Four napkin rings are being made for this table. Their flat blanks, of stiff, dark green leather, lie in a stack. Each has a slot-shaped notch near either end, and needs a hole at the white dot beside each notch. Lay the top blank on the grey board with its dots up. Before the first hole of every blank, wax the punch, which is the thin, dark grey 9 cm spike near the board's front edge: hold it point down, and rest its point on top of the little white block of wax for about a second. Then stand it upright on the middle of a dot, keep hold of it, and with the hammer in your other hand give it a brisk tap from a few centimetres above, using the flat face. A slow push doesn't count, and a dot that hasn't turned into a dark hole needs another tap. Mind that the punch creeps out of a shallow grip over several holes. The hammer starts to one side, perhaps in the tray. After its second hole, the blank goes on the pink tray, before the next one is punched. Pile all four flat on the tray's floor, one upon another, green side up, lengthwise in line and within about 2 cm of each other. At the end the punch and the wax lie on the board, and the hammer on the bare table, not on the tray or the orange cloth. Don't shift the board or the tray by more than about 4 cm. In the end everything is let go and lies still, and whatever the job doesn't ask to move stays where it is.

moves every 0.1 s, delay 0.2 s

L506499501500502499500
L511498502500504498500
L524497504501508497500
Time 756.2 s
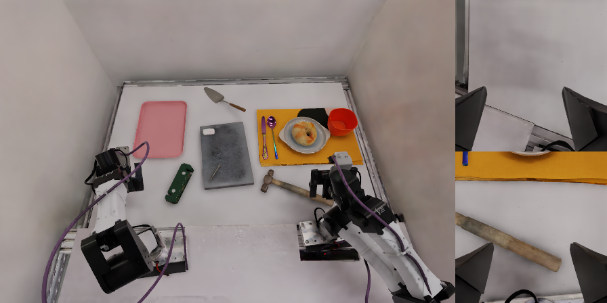C561 R581712333500561579600496503093 L396722331466585540594525525092

L536495506501512495500
L546493507502514493493
L549494506502514492493
L550494504501514491493
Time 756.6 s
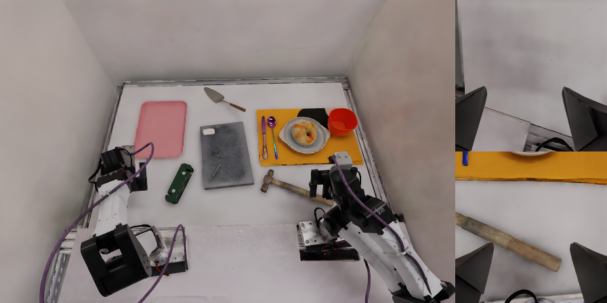C561 R581712333500561579600496503093 L402721332471585543595524518091

L550494504501514491500
L550494504501514490500
L550492506502514490500
L550491507502514490495
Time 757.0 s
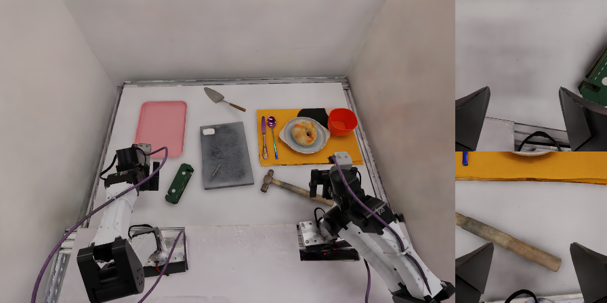C561 R581712333500561579600496503093 L416720334483586548598518502084

L550489508503514491495
L548492509503514491494
L544496510504513491500
L534497509503509492500
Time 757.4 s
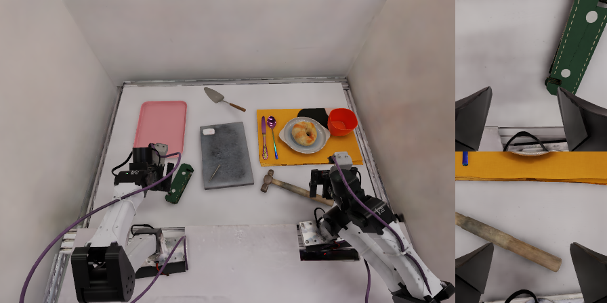C561 R581712333500561579600496503093 L430720335497587549599511487079

L529501510504508493500
L526504509503507493500
L525505508503507494500
L522506506502506494500
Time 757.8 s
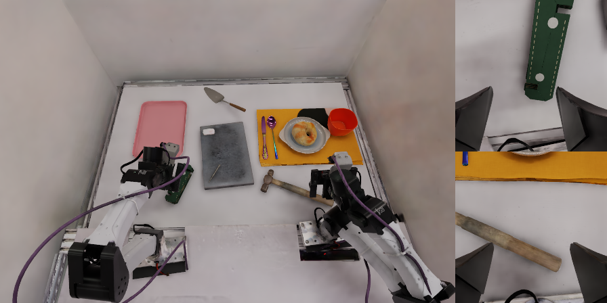C561 R581712333500561579600496503093 L439720337506586550597506478077

L520505505502506495500
L516503505502505495500
L516503505502505496500
L516504504502505496500
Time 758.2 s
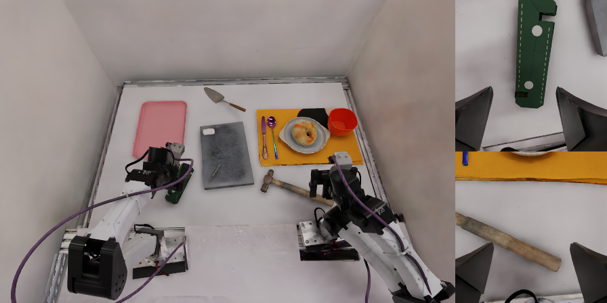C561 R581712333500561579600496503093 L443722338511586550596504473077

L517505503502505496500
L516504503501505496500
L513502503501504496500
L511500503501503497500
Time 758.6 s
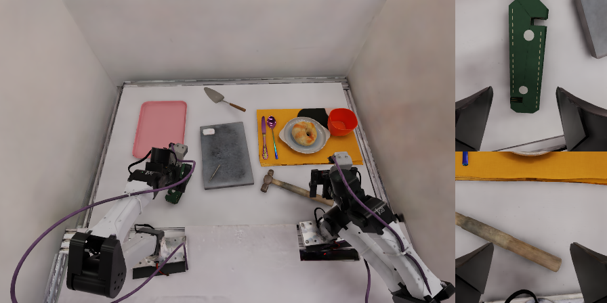C561 R581712333500561579600496503093 L446723339514585550595503470077

L510499503502502497500
L509499502501502497500
L508499502501502497500
L508500501501502497500
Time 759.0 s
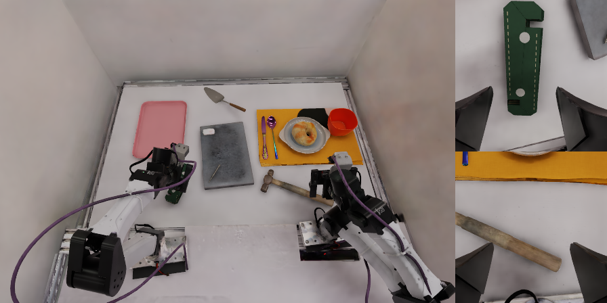C561 R581712333500561579600496503093 L447724339515585550595502469077

L507500501
L505500501
L503500500
hold
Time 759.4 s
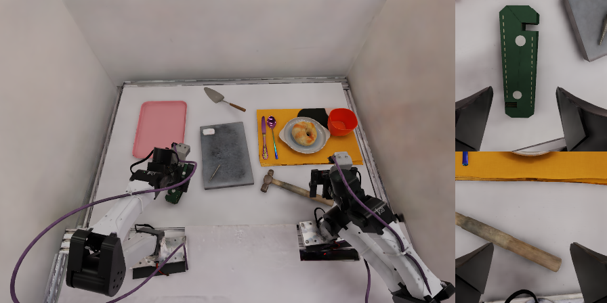C561 R581712333500561579600496503093 L448724340517584551595500468077

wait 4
L497504504
L494507507
L492514510
L491516510501501501500
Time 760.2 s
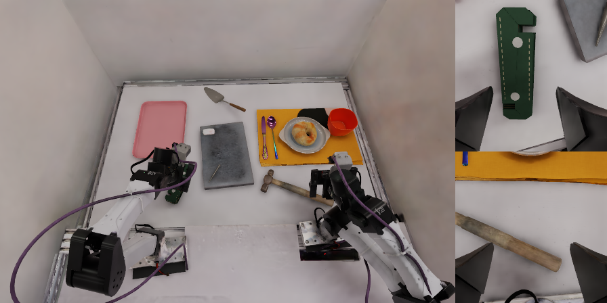C561 R581712333500561579600496503093 L449725340519584550594499467077

L492512510
L494509509503502501500
L496507508503501501500
L495508506
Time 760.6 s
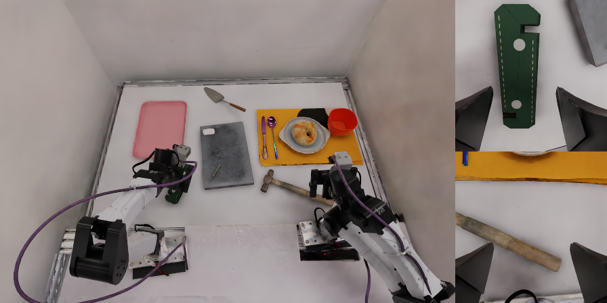C561 R581712333500561579600496503093 L448730341518585549594498467077

L496508505
L495506505
L495506505
L495507504
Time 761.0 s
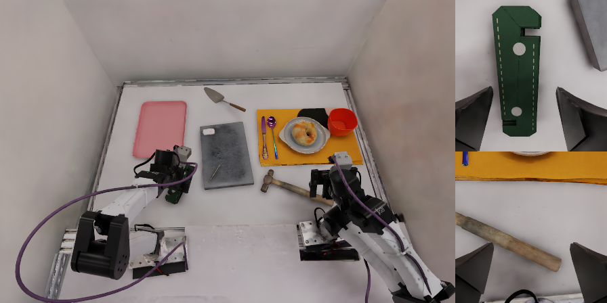C561 R581712333500561579600496503093 L448733342519585549594498467077

L495505504
L495503504
L495500505
L495499504
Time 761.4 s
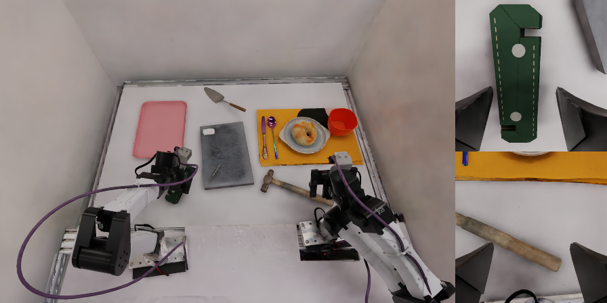C561 R581712333500561579600496503093 L448735342519585549594498467077

L495500502
L495500502
L495500502
L497500501
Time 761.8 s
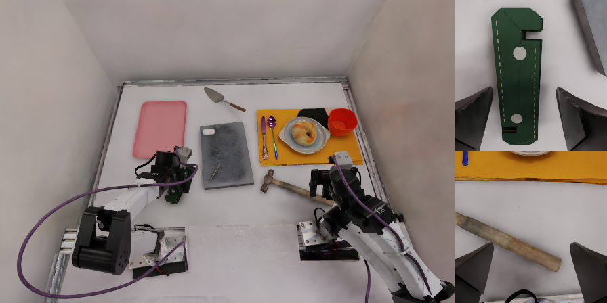C561 R581712333500561579600496503093 L448735342519584550594499467077

hold
hold
hold
L500500500500500500488
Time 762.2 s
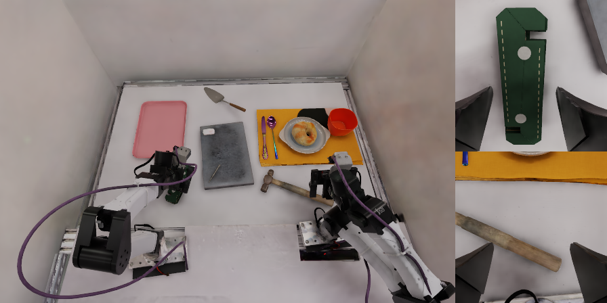C561 R581712333500561579600496503093 L447735343518584551594500466077

L500500500500500500488
L500499500500500500492
hold
hold
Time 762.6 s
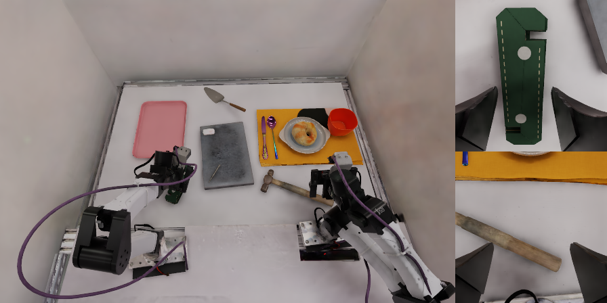C561 R581712333500561579600496503093 L447735343518584551594500466066

hold
L500500500500500500468
L500500500500500500468
L500500500500500500477
L500500500500500500487
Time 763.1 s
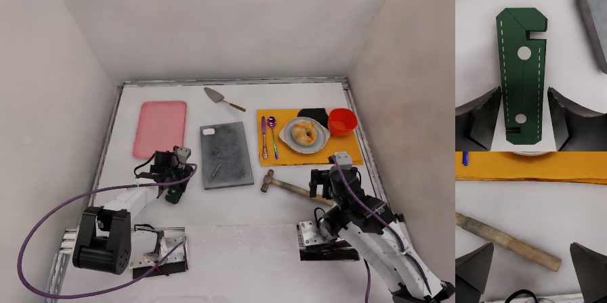C561 R581712333500561579600496503093 L447735343518584551594500466052

L501500500500500500487
L500500500500500500487
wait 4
L500482500
L500465500
L501461500
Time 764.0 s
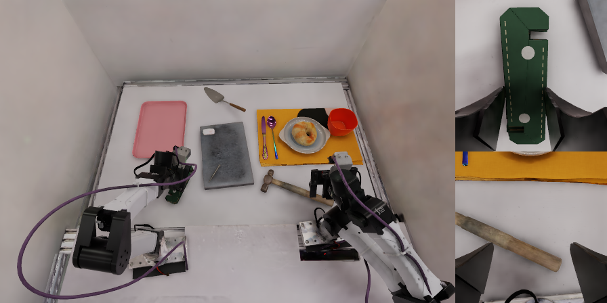C561 R581712333500561579600496503093 L447735343518584551594500466048

L502462503
L507474504500505500490
L513481505498509500490
L524484515500516500490
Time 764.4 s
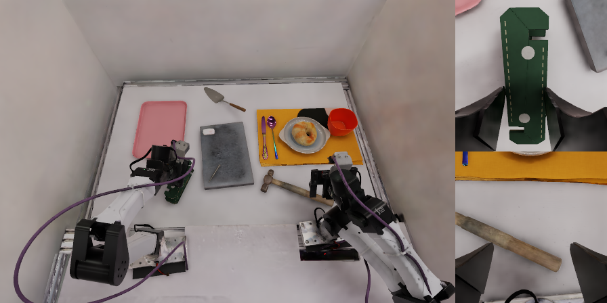C561 R581712333500561579600496503093 L447725344518583552594501466048

L534488522501521500490
L539492524502525500490
L541492526503526499490
L541489530505527498490
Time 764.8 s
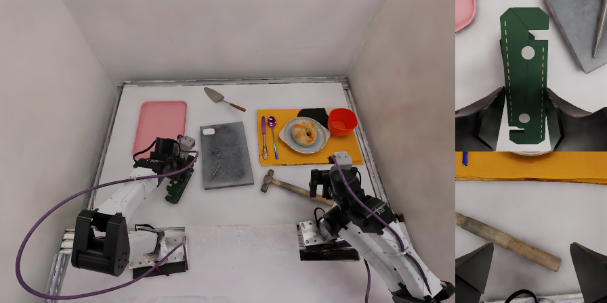C561 R581712333500561579600496503093 L452723347524585547589500455048

L543488533506527498490
L544488533506528498490
L545488531506528498490
L544489530506528498490
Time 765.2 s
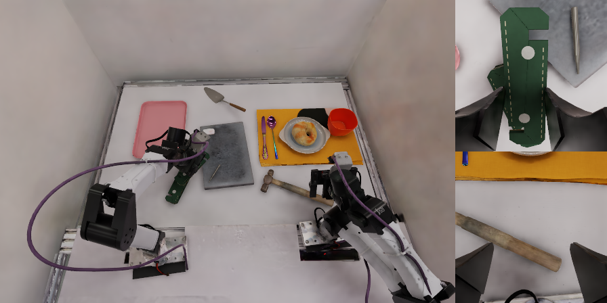C561 R581712333500561579600496503093 L462723355534585540576500435048

L544489528505528498490
L543491525504529498490
L543492522503529498490
L542495519502529498490
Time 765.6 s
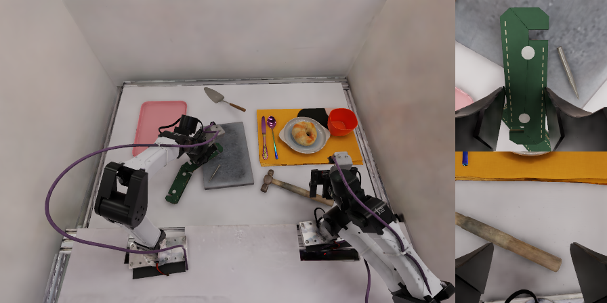C561 R581712333500561579600496503093 L473722366543583534558503419048

L539497515501527499490
L531498509501522499490
L526501504500519499490
L522502501500517498490
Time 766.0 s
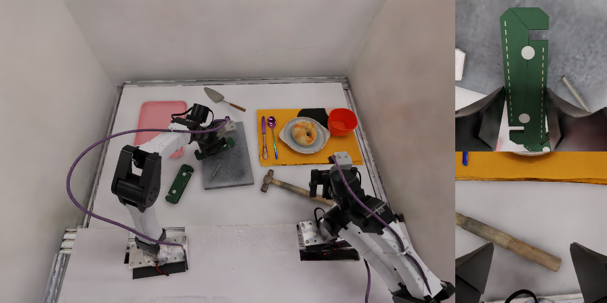C561 R581712333500561579600496503093 L484722375550583525538505407048

L521503502500515498490
L520502501500514498490
L519501500500512498490
L517497499500510498490
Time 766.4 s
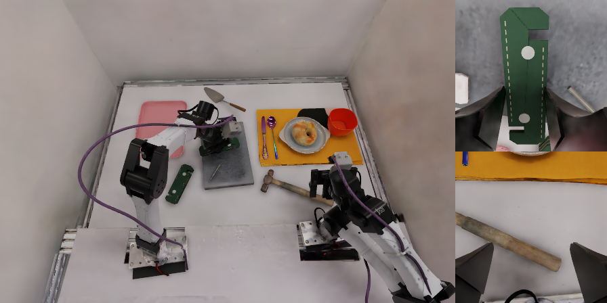C561 R581712333500561579600496503093 L487725377553583519525506403048

L517497499500509498490
L517497499499509498490
L517499499499509498490
L516499498499508498490
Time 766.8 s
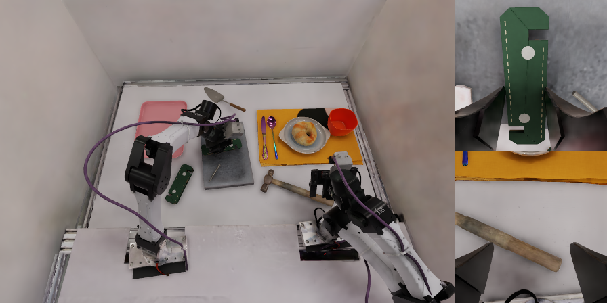C561 R581712333500561579600496503093 L490727379554583516519507402048

L513498496499507498490
L512495495499505498490
L512494495499505497490
L512493495499504497490
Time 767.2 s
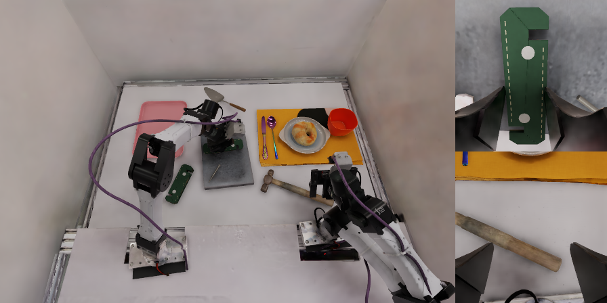C561 R581712333500561579600496503093 L491728380554583514514507401048

L511494495499504497490
L511494496499503498490
L510494496499503498490
L507496497
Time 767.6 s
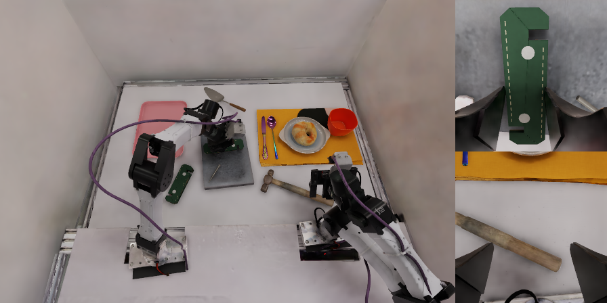C561 R581712333500561579600496503093 L492728379555583513513507401048

L502500497
L499502498
L498502500
L498502500
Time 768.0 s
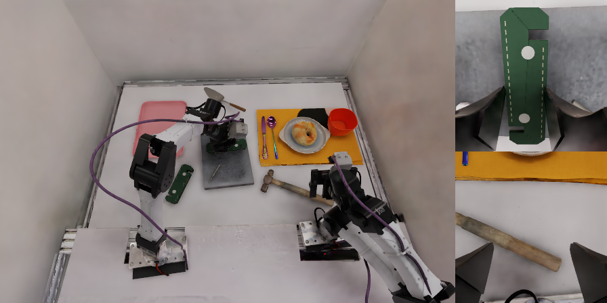C561 R581712333500561579600496503093 L494726379557582511511506401048

L498501501
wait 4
L498509499498500501490
L497518498496499502490
L497524496494499503490
L497525496494499503490
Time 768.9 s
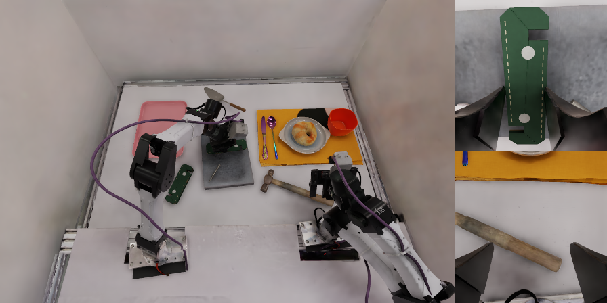C561 R581712333500561579600496503093 L494727378556582510510505401048

L497518497496499502490
L497513498497499501490
L498506499
L498506499
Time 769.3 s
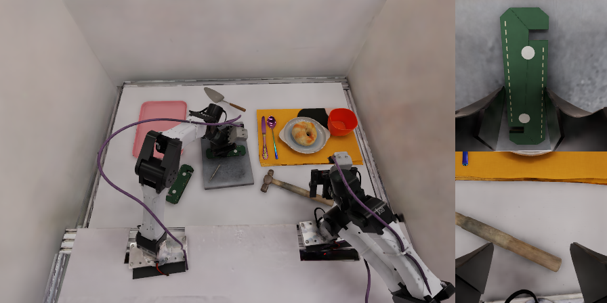C561 R581712333500561579600496503093 L494735377554584505510499401048

L498506499498499501523
L498506499498499501523
L498506500499499501520
L498504501
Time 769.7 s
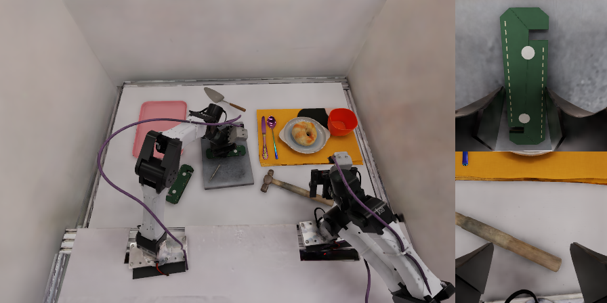C561 R581712333500561579600496503093 L494735376554584504510498401068

L498504502
L498504502
L498503502
L498483502
L498463501
L499458501
L498458499
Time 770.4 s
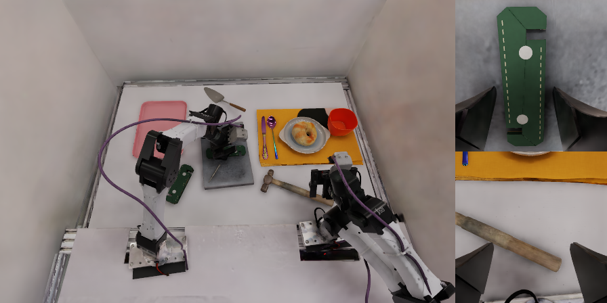C561 R581712333500561579600496503093 L494735376554584504510498401069

L494464490497495504496
L491466484495490507500
L489468480494484511493
L489469477494480513500
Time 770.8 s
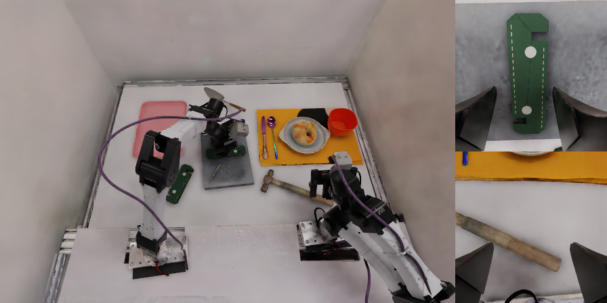C561 R581712333500561579600496503093 L494729377553585503512496401067

L491471474494478514494
L491473472494477515500
L489477472493476516494
L487479471493475517500
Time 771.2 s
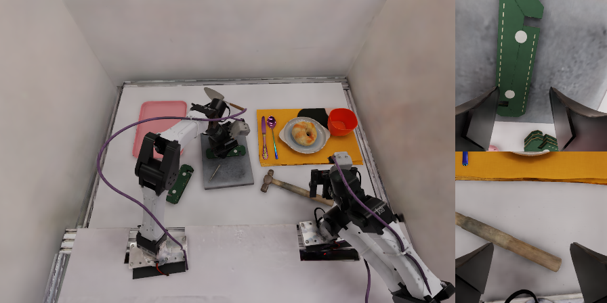C561 R581712333500561579600496503093 L491727372542591504529490405060

L486482471493475517494
L486483473493475517500
L487485474493475516494
L487488474493475517500
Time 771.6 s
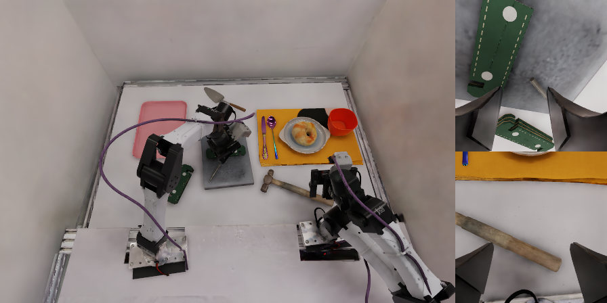C561 R581712333500561579600496503093 L488727365527596502551488415054

L488491475493475517494
L488494475493477517500
L490496479494482514500
L490496480494484513500
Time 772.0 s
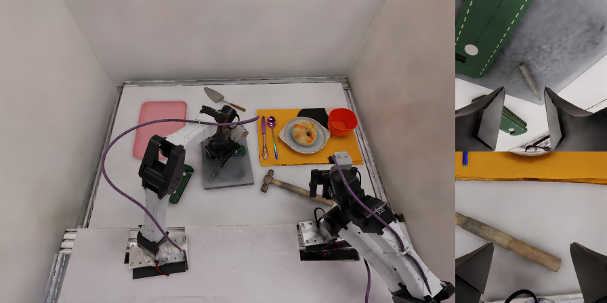C561 R581712333500561579600496503093 L486727359514599500570490429047

L492495483495487511500
L493494484495488511500
L493494484496490510500
L494492485497492509500
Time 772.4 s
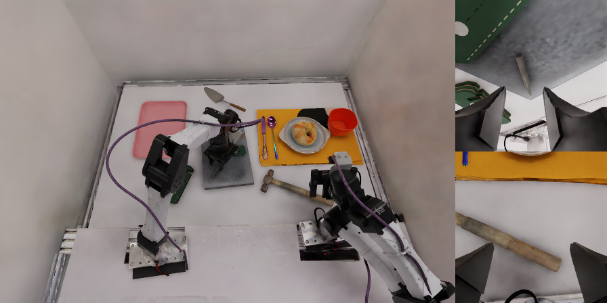C561 R581712333500561579600496503093 L484729355505600495581493442046

L494492485497492509500
L493493484496492509500
L494493486496494508500
L495492489497497506500
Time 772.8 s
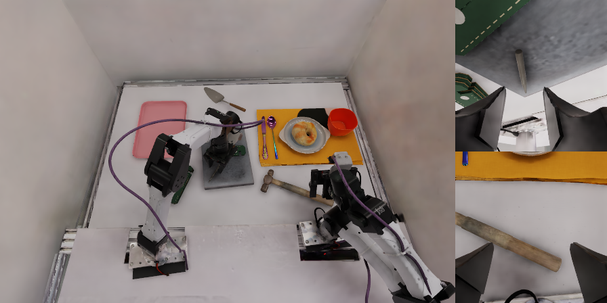C561 R581712333500561579600496503093 L483730353500600492586496450046

L496490491499499505500
L497488493500500504500
L497488493500500504500
L497488493500501504500
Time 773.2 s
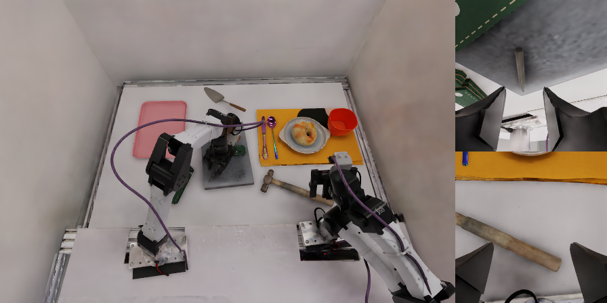C561 R581712333500561579600496503093 L482731351498599490589497454046

L497489494500501503500
L498490496
L498492499
L499493501
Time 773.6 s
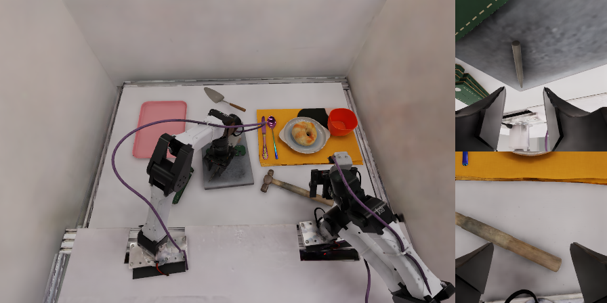C561 R581712333500561579600496503093 L482730349495599488588499453046

L500493502
L501494502
L501496502
L501499501
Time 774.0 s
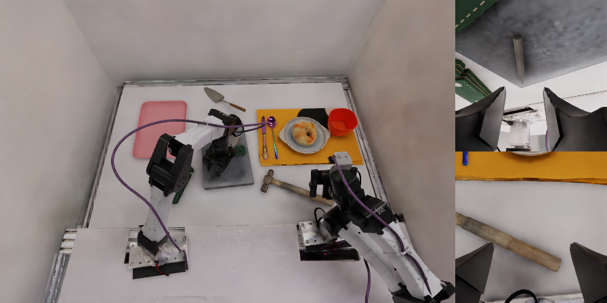C561 R581712333500561579600496503093 L481729349494599488588500453046

hold
hold
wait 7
L500506504500500500485
L499511507500500500485
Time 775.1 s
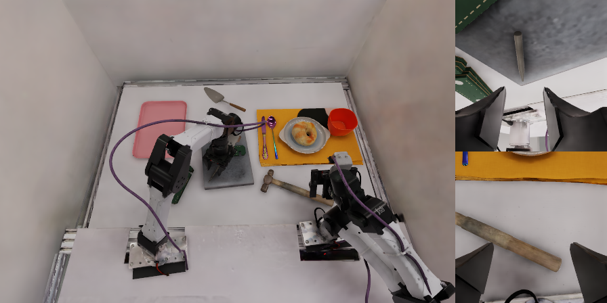C561 R581712333500561579600496503093 L482727349495599489588500453046

L499517507499500500489
L498521506
L497524505
L497523503
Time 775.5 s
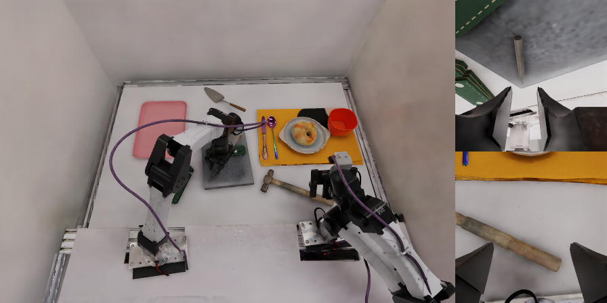C561 R581712333500561579600496503093 L482728350496599491588500453031

L496521501
L495521499497500502500
L493520497497500502500
L493521496496500503500
